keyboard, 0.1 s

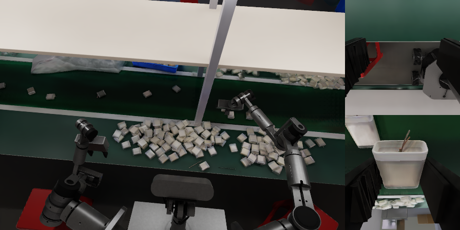R 352 1077 785, 6 86 51, -99 0 12, 39. L -388 1078 462, -2 100 -4, 100 1 -10, 72. Camera 1179, 1 83 56, 100 -2 0

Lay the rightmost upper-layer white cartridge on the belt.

R> d1 f1 x5
